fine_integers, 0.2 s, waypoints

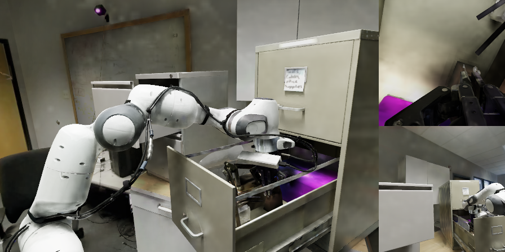R 569 -386 239, 4 -7 -100, 18 98 -7, 6. Camera -190 -546 674, 81 53 -23, 54 -84 -4
56937,-38568,23885,2746,30825,-1097,551

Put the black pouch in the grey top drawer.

56009,-38862,29279,2781,30959,-914,8
